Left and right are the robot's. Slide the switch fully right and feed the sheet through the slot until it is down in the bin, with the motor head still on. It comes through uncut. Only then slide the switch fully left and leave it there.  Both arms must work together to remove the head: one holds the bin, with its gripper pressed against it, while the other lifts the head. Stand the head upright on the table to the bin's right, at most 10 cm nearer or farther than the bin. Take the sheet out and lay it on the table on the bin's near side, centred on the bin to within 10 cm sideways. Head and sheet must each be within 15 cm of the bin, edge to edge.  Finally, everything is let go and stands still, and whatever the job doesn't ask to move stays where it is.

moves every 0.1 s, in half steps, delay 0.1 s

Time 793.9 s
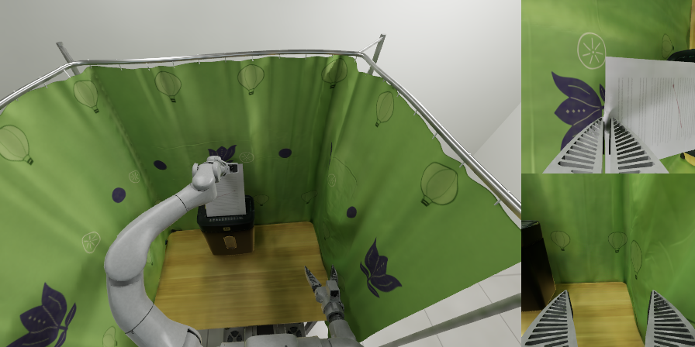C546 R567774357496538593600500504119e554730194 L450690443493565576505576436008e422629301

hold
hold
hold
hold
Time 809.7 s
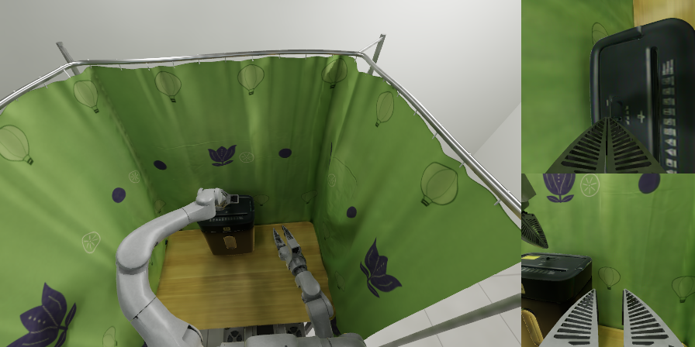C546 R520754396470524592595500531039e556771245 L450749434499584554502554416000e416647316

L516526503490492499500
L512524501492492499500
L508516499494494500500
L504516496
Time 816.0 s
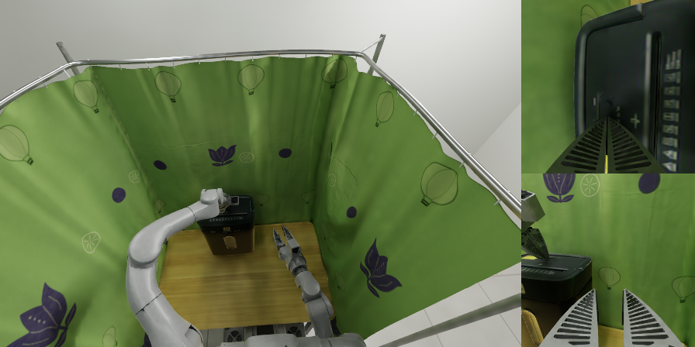C546 R520754396470524592595500531039e556771245 L447759434497587550506550414000e417653321

hold
L502486498
L506472498
L499452492504504498500
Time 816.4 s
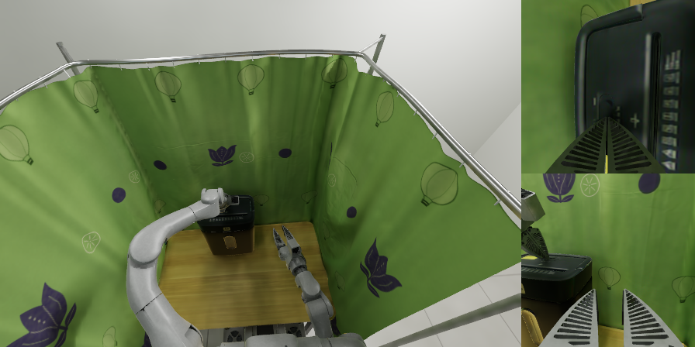C546 R520754396470524592595500531039e556771245 L447757434496587549506550413000e416651319

L491444485506506498500
L481450485514516499500
L479460489524524500500
L477466488526528496500
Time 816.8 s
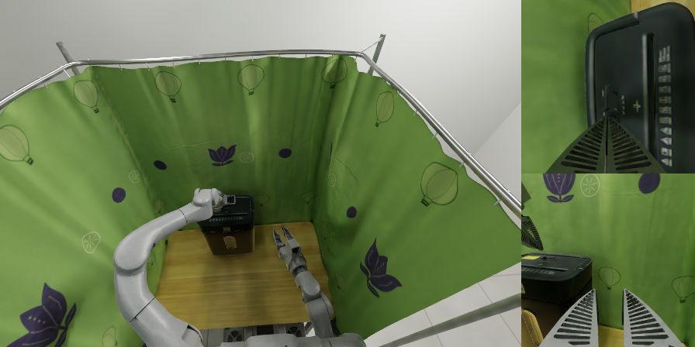C546 R520754396470524592595500531039e556771245 L443749432501582558498558418000e408649311

L479464487526528496500
L491474491516516495500
L504486496506506496500e477514480
L508494501
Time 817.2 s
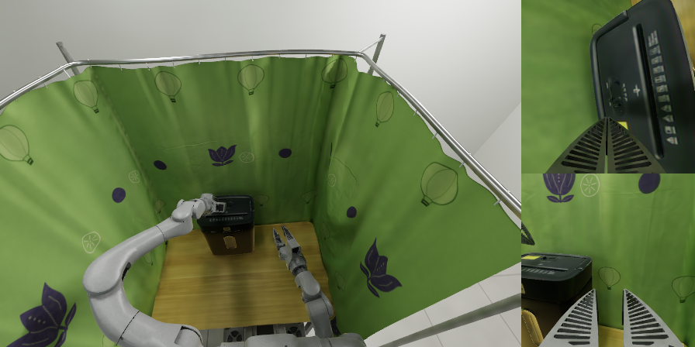C546 R520754396470524592595500531039e556771245 L440744431509574567490567427000e397652301

L504506496
L502504496
hold
hold
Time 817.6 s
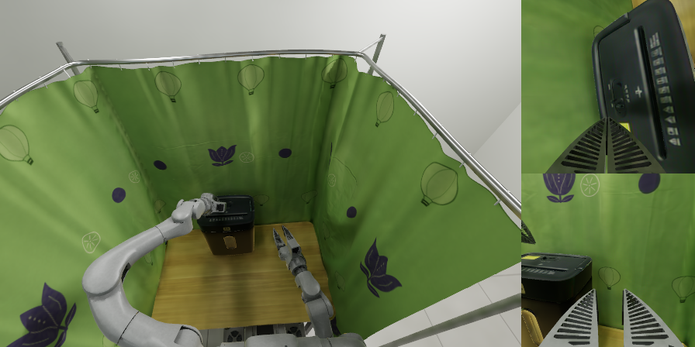C546 R520754396470524592595500531039e555771248 L440744430510574566490567427000e395654300

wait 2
R480494523498502500500 L504496502507502492540
R461490543496502500500 L508490505513506485540
R454482557496502498500 L510490505515508481540
R473484538 L506494502509506489518
R473486540496504500500 L506496502509506489508
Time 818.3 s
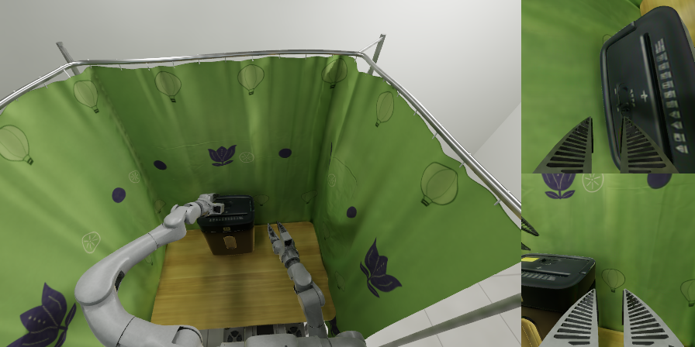C546 R512752404471526592595500530039e548771260 L441743431519567572493574433050e390658296

R465494550492508499500 L510490505515508485500
R456488559492508499500 L510492503515508481500
R473488538496506500500 L508496501509504487500
R471490538494506498500 L504494502509504487500
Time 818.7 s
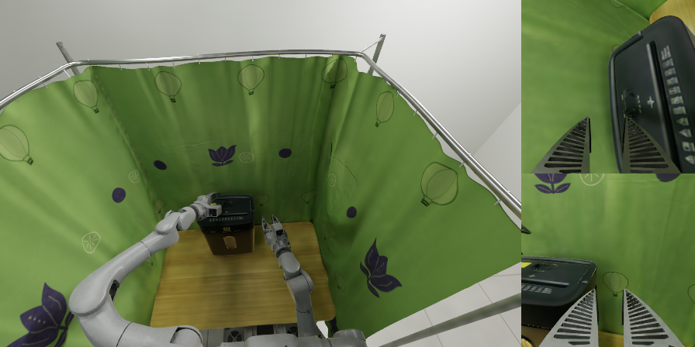C546 R505751413475531592597501526039e538768272 L443741432528559576498580439051e386664291

R463498550488510497500 L508490505515506485500
R454492559488510499500 L506492504515508483500
R467490536494506500500 L504496502509506489500
R467492536492506499500 L500500500502502494500
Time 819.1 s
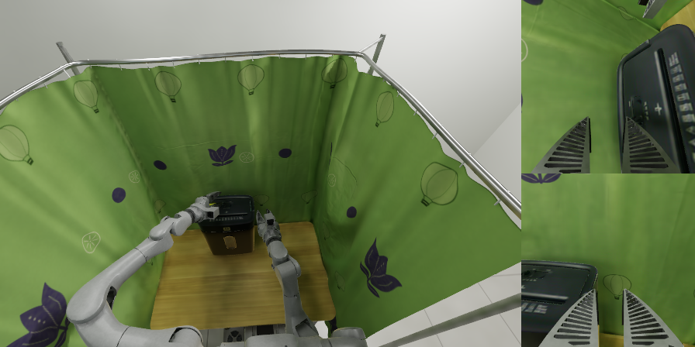C546 R498751422481538591598501520039e527761283 L444739432537549579503584447051e383668289

R463500550488510497500 Le506486502
R454494553488510499500 Le508482505
R469492536492508499500 L503478508
R474492530494506500500 L504484506
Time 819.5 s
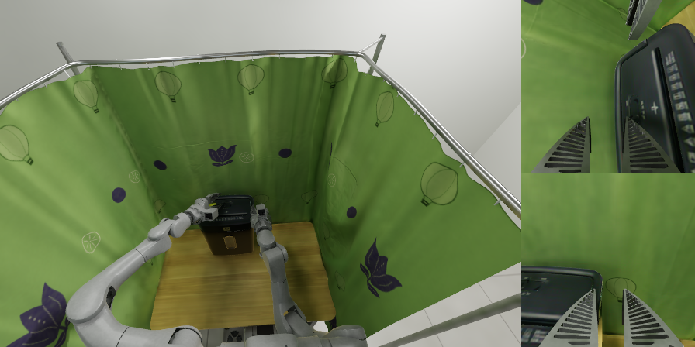C546 R491752431487545589599500514039e519753291 L444738433537548579503585447051e384667289

R482496533494506500500 L500506498
R486492531494506500500
R488492525496506498500 Le508482505
R491492521 Le510478505
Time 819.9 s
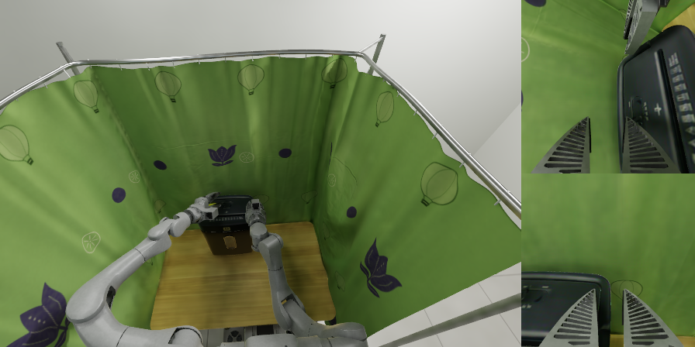C546 R487752436491549587599500510039e518748298 L444741432537549579504584446051e384666289

R491496517498504500500 L502484506
R493498514
R497496514498502500500 L498506498
R495498510 L498506498
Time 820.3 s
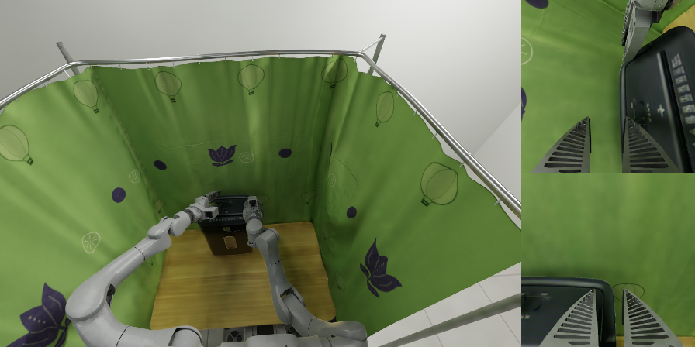C546 R485752439492550586600500509039e518746303 L444739433537548579504585447051e385664290

R495496510498504500500 Le510480505
R495498510 Le510478505
R499496510 L502488504
R500498506
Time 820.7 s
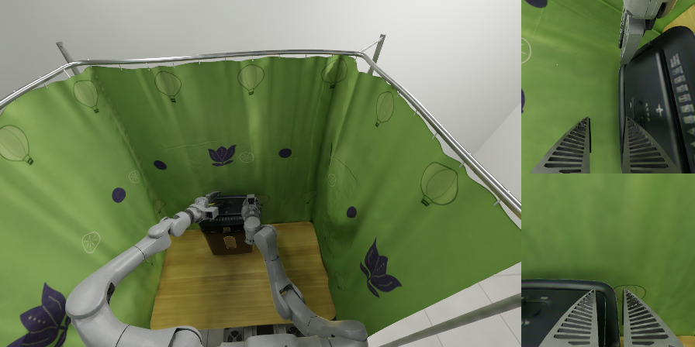C546 R484752440494551586600500508039e517744304 L444738433538548579504585447051e386662291

L496506498
L498506498
hold
hold
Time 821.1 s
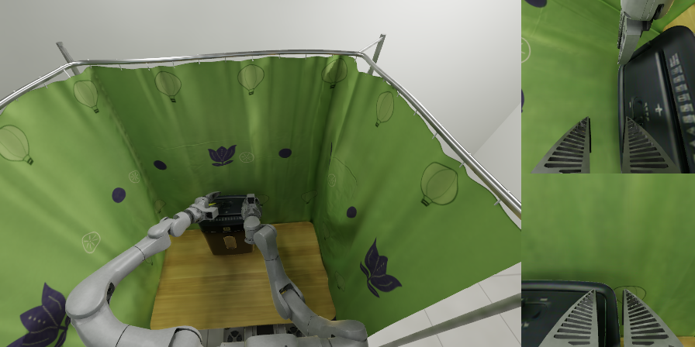C546 R484752441494551586600500507039e517744305 L444739433537548579504585447051e386662291

hold
hold
R502504502
R502508504
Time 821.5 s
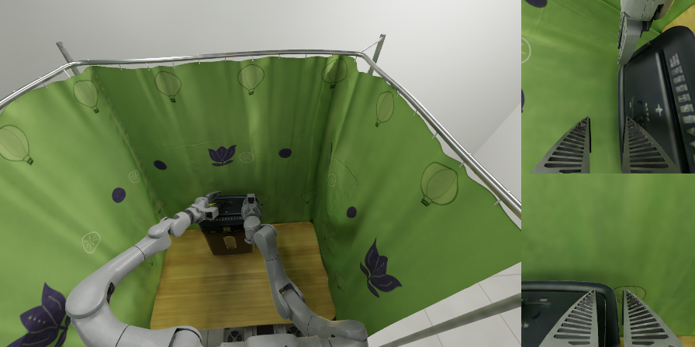C546 R484752441494551586600500507039e517744305 L444739432537548579504585447051e386662291

R502510504
R500510504
R500512504
R500512504
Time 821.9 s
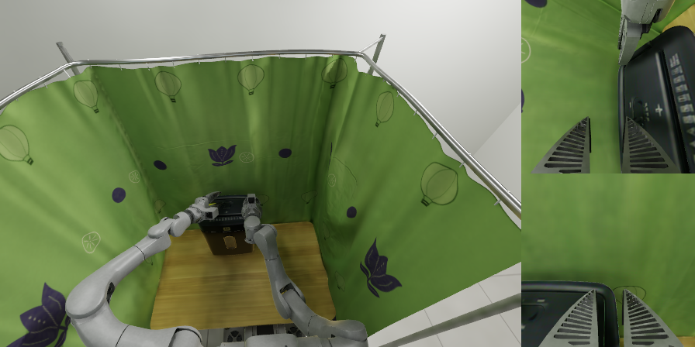C546 R485753442494551586600500507039e518745305 L444739432537548579504585447051e386662291

R500512504e513506511
R498512504e515506513
R504508506
R502508506
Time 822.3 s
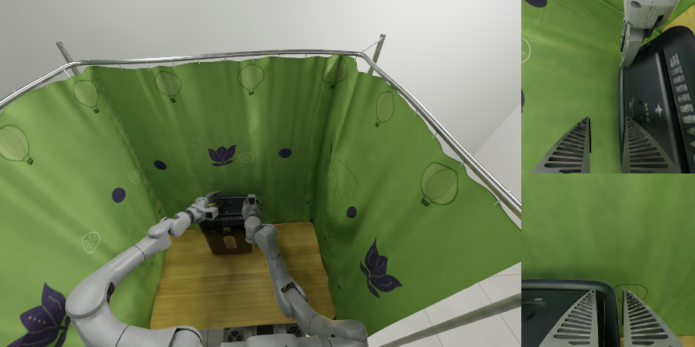C546 R485755443494551586600500507039e520746306 L444739432537548579504585447051e386662291

R498508504
R496506502
R494506500
R494506500
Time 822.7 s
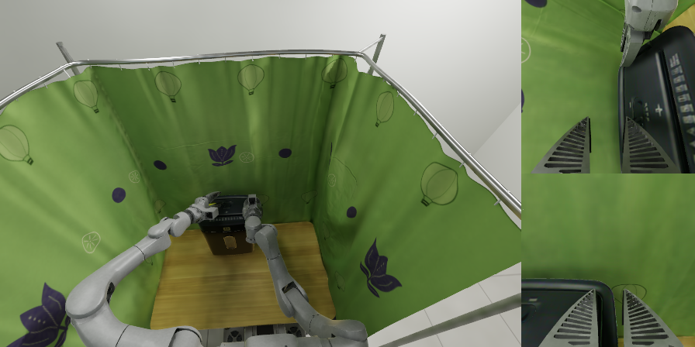C546 R485756443494551586600500507039e521746307 L444739432537548579504585447051e386662291

R494508500
R496510498
R496512498
R496512498
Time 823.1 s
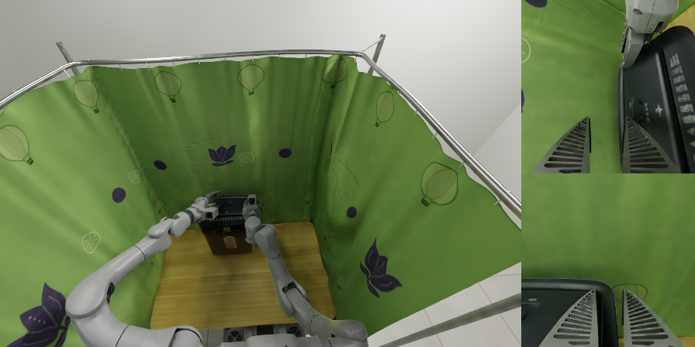C546 R485757444494551586600500507039e522747307 L444739432537548579504585447051e386662291

R496512498e510506505
R496512496e512506505
R500500500500500500500
hold
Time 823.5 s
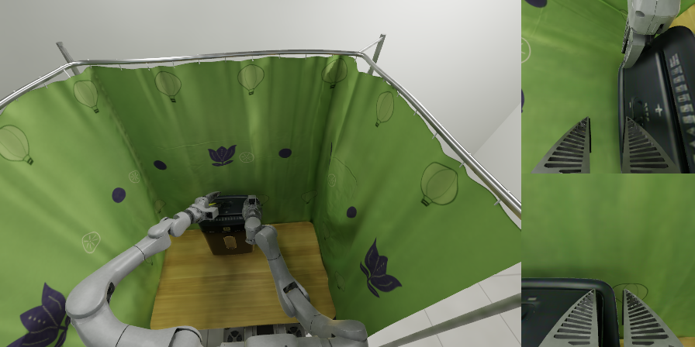C546 R485758444494550586600501506039e523747307 L444739432537548579504585447051e386662291

hold
hold
R500502498500500500461
R500502500500500500461
